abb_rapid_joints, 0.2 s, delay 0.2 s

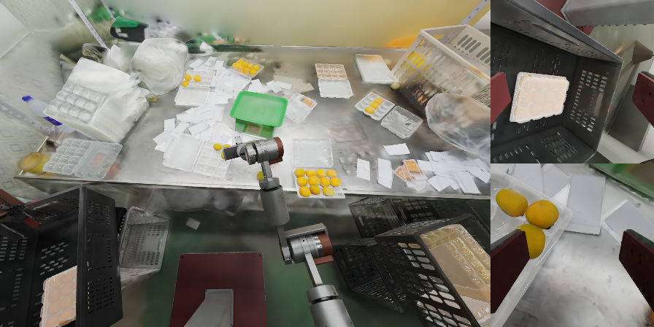R joints 156 -96 -102 -55 10 83 -1, 751 -148 121, 60 15 -79, 26 -97 1, 63. L joints -138 -45 114 -65 -90 134 27, 398 591 167, -52 -50 -70, -51 -48 72, 84. Camera 333 -175 764, 46 -1 -89, -2 -100 0
T_ROB_R: MoveAbsJ [155.7,-95.8,-101.7,-55.3,9.5,82.6,-0.7], vmax, fine, tool0;
T_ROB_R: g_MoveTo 62.8;
T_ROB_L: MoveAbsJ [-138.3,-45.5,113.7,-65.3,-90.3,133.7,26.7], vmax, fine, tool0;
T_ROB_L: g_MoveTo 83.9;

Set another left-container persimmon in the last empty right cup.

T_ROB_R: MoveAbsJ [155.0,-97.9,-103.6,-55.5,14.4,77.9,-4.9], vmax, fine, tool0;
T_ROB_R: g_MoveTo 63.0;
T_ROB_L: g_MoveTo 83.8;
